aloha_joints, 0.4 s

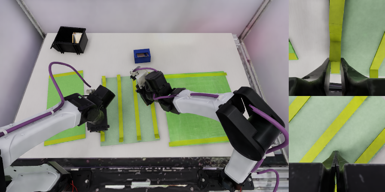R joints 40 111 60 9 -3 -4, 354 10 23, 52 53 -66, 72 -70 1, 0. L joints -34 84 47 -45 -9 -41, 194 180 31, 19 6 -98, 13 -99 -3, 16. Camera 3 8 709, 45 -1 -89, -1 -100 1
[-0.593, 1.473, 0.827, -0.794, -0.166, -0.707, 0.19, 0.694, 1.931, 1.051, 0.153, -0.058, -0.071, 0.00]

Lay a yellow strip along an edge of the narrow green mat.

[-0.496, 1.680, 0.974, -0.955, 0.044, -0.595, 0.01, 0.692, 1.941, 1.037, 0.110, -0.059, -0.072, 0.00]
